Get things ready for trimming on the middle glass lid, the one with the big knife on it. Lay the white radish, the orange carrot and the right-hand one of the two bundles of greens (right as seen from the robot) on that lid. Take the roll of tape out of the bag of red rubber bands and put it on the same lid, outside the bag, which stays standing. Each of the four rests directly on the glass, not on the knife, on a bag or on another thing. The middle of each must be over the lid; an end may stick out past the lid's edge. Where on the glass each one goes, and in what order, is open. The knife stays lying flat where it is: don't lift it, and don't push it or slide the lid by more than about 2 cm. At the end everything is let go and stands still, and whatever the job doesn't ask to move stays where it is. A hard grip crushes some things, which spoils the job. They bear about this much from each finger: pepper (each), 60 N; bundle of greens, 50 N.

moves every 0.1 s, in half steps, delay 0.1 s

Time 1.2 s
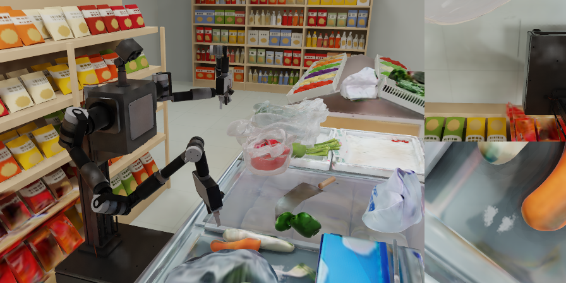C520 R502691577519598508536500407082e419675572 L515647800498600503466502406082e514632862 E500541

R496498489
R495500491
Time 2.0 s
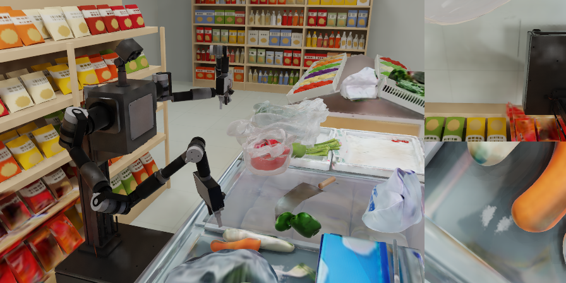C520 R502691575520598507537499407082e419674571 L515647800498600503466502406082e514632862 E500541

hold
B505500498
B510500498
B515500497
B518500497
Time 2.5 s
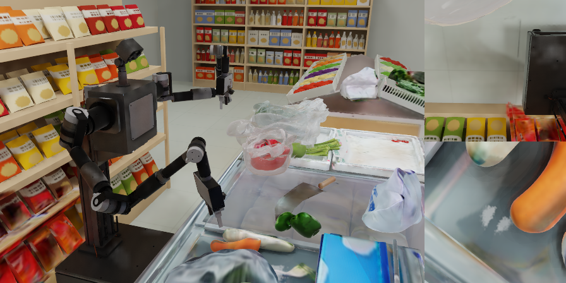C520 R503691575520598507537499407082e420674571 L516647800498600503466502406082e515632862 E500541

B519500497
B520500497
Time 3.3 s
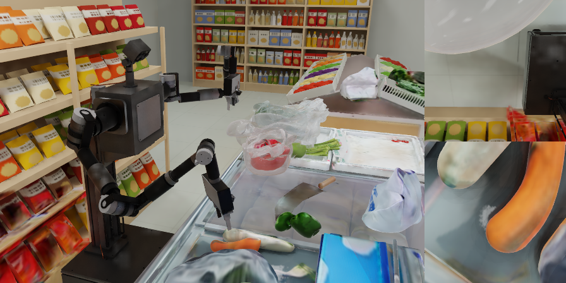C520 R511691570520598507536499407082e427674567 L526647795498600503465502406082e526632857 E500541

B519500497
B520499497
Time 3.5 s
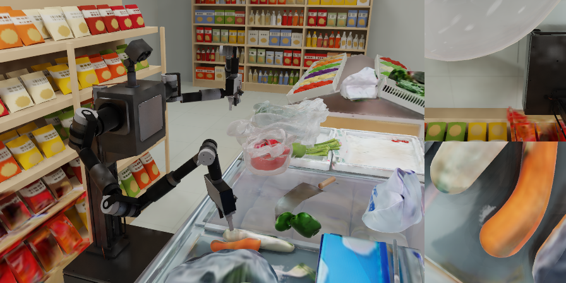C520 R512691569520598507535499407082e429674566 L528647794498600503465502406082e528632856 E500541

B520499497
B520499497
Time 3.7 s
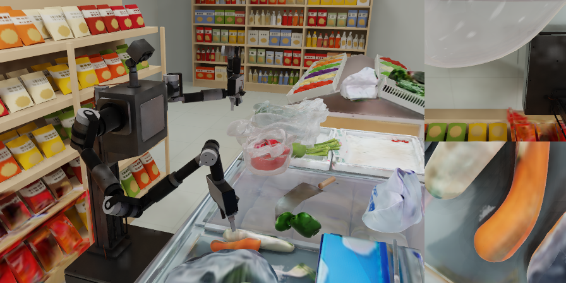C520 R514691568520598507535499406082e431674565 L531647793498600503464502407082e531632855 E500541

B520499497
B520499497
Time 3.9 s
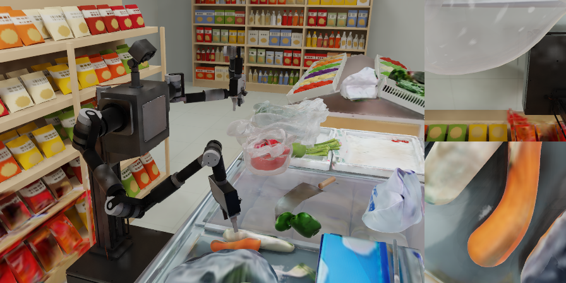C520 R516691567520598507535499406082e433674564 L533647791498600503464502407082e534632854 E500541

B520499497
B520499496
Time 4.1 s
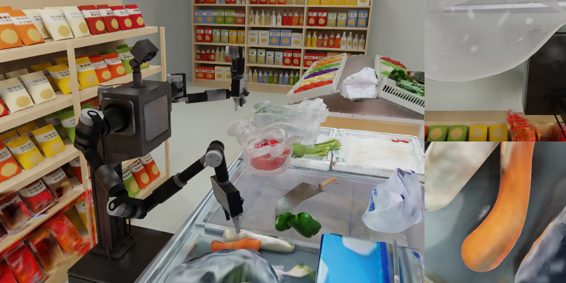C520 R518691565520598507535499406082e435674563 L536647790498600503464502407082e536632852 E500541

B514499497
B509499498
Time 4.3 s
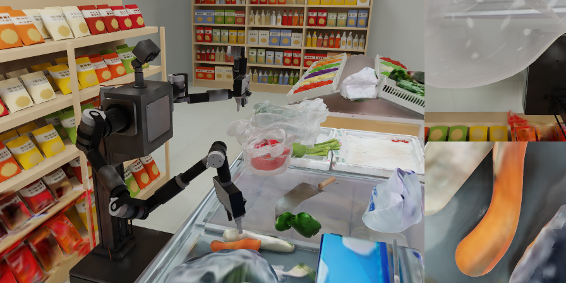C520 R520691564520598507534499406082e437674562 L538647789498600503464502407082e539632851 E500541

hold
hold
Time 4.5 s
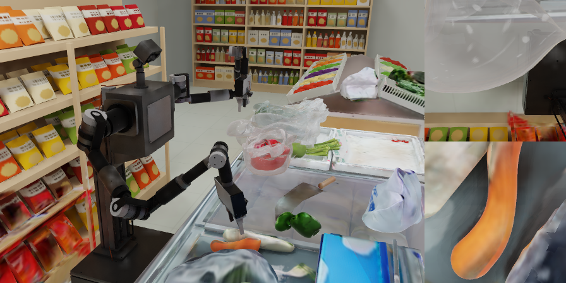C520 R521691563520598507534499406082e438674562 L540647788498600503463502407082e541632850 E500541

hold
hold
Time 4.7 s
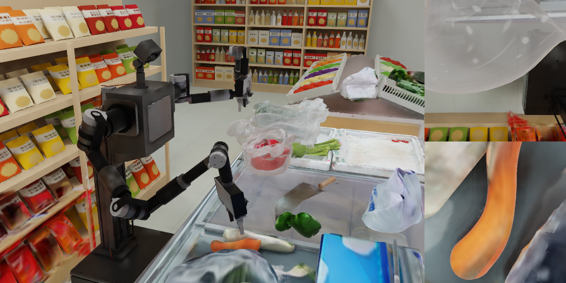C520 R521691563520598507534499406082e438674562 L540647788498600503463502407082e541632850 E500541

R500500500500500500479
R499500498500500500479
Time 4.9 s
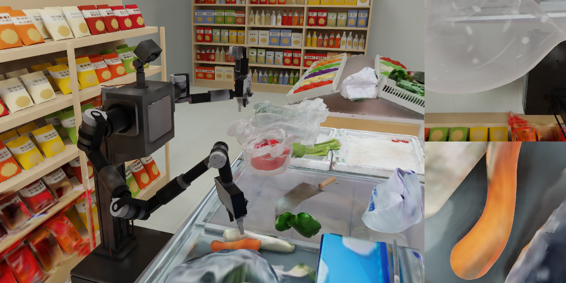C520 R521691563520598507534499406075e438674562 L540647788498600503463502407082e541632850 E500541

R500500500500500500493
hold
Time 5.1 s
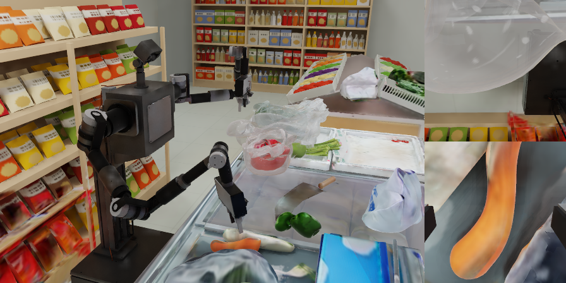C520 R521691563520598507534499406063e438674562 L540647788498600503463502407082e541632850 E500541

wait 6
R498510494500498500500e488502492
R494532489500492500500e471504479
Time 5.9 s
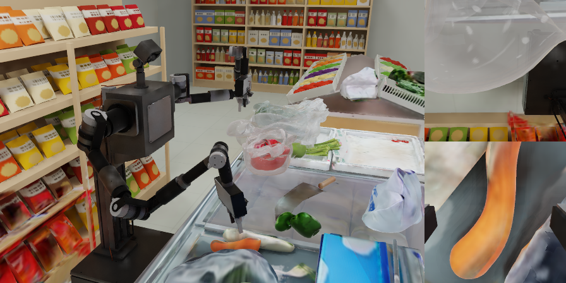C520 R521691563520598507535500406062e437674561 L540647788498600503463502407082e541632850 E500541

R491538486500492500500e465504477
R492522490e481502488
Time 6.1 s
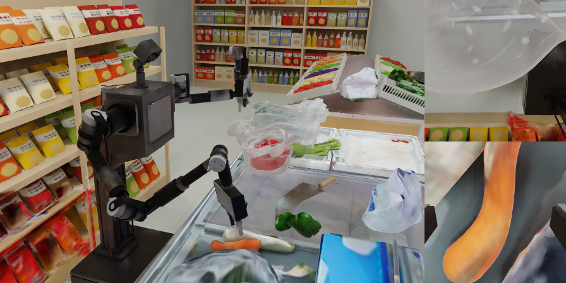C520 R521694562520598508538499407062e435674559 L540647788498600503463502407082e541632850 E500541

R497506497
hold
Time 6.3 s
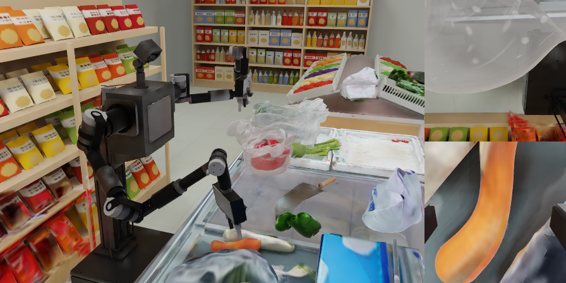C520 R520696561520598508538499408062e433674558 L540647788498600503463502407082e541632850 E500541

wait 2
R502534499e487512499
R504598500500498500500e463534499
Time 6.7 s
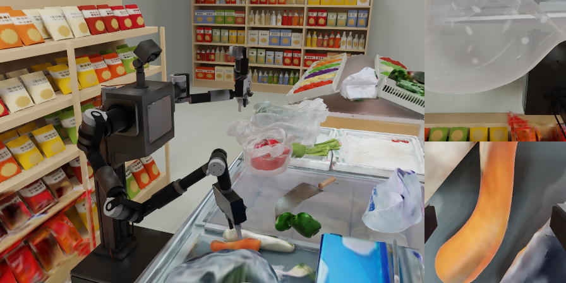C520 R520697561520598508538499408062e432675558 L540647788498600503463502407082e541632850 E500541

R499614503e457538499
R493564503e477520500
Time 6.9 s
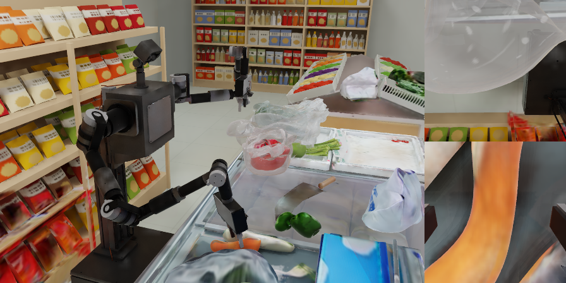C520 R521708562520598508539499408062e429678558 L540647788498600503463502407082e541632850 E500541

R496516500
hold
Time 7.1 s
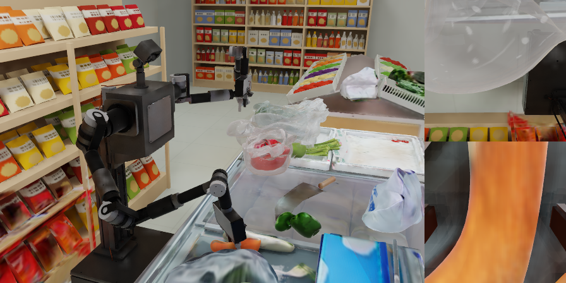C520 R520714562519598508539500408062e426680558 L540647788498600503463502407082e541632850 E500541

hold
hold
R500500500500498500493
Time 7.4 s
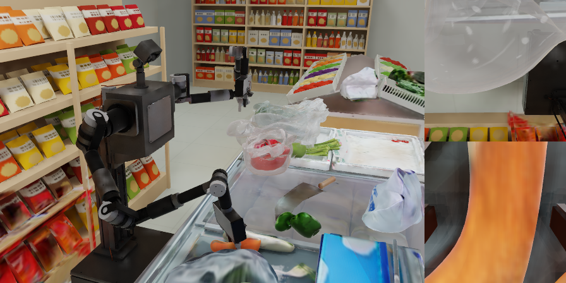C520 R520714562519598508539500408062e426680558 L540647788498600503463502407082e541632850 E500541

R500500500500498500493
R500500500500500500485
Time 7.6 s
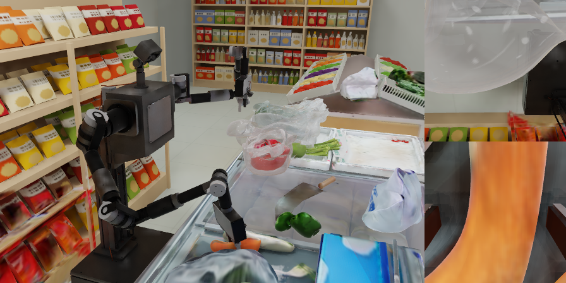C520 R520714562519598508540500408056e426680558 L540647788498600503463502407082e541632850 E500541

R500500500500500500485
R500500500500500500485
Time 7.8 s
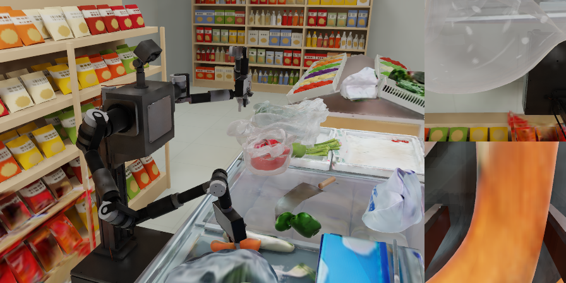C520 R520714562519598508540500408045e426680558 L540647788498600503463502407082e541632850 E500541

R500500500500500500485
R500500500500500500485
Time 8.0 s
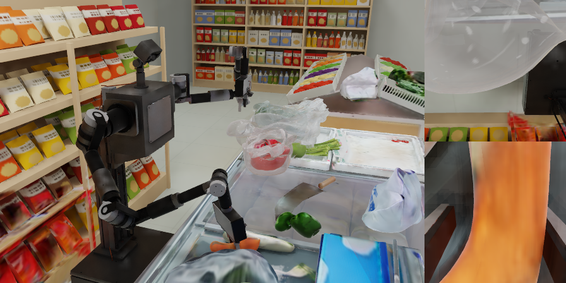C520 R520714562519598508540500408041e426680558 L540647788498600503463502407082e541632850 E500541

R500500500500500500493
R500500500500500500493
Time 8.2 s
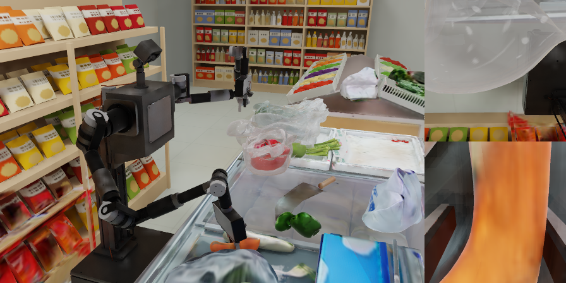C520 R520714562519598508540500408041e426680558 L540647788498600503463502407082e541632850 E500541

R500472500500500500493
R501444502
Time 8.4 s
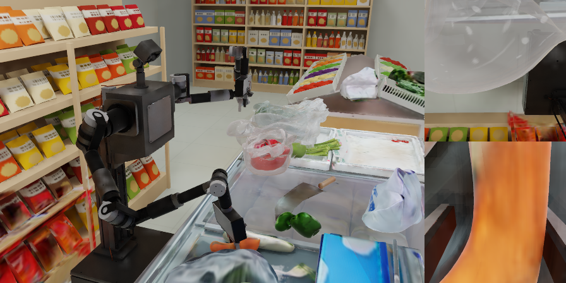C520 R520713562519598508540500408041e427680558 L540647788498600503463502407082e541632850 E500541

R509428529500510500490
R513424557500518500490
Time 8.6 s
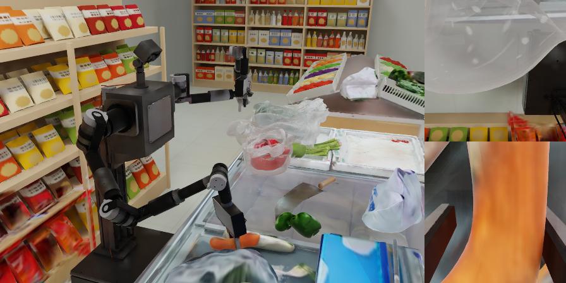C520 R519707562518598507537500407040e429677558 L540647788498600503463502407082e541632850 E500541

R517430579499518498490e558502546
R518438587499520498490e563508559
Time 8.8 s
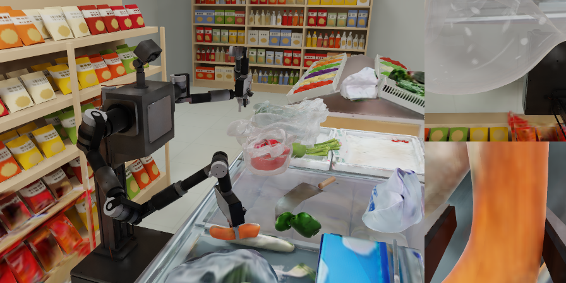C520 R520699568519598505530500404040e433676560 L540647787498600503463502407082e541632850 E500541

R521442595503520497490
R518444592501518497490
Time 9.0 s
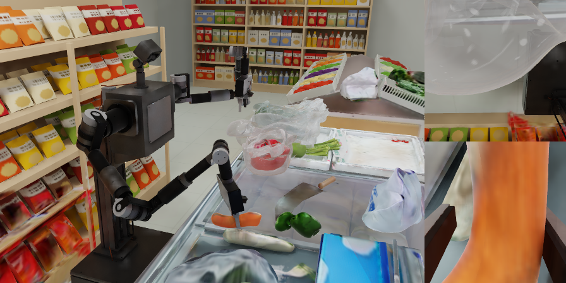C520 R521693577519598504522500402040e440676566 L540647787498600503463502407082e541632849 E500541

R517440590499520498490
R519440589500520500490e571486573
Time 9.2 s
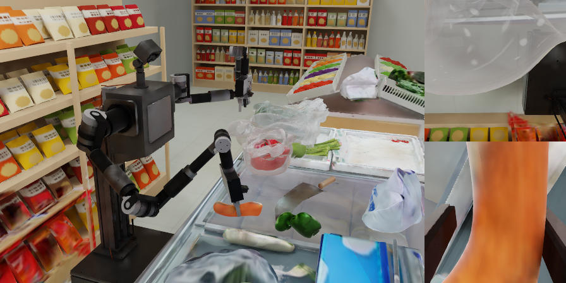C520 R523687586520598503514500401040e446675571 L540647787498600503463502407082e541632849 E500541

R514464553500510500490e544494554
R507490523
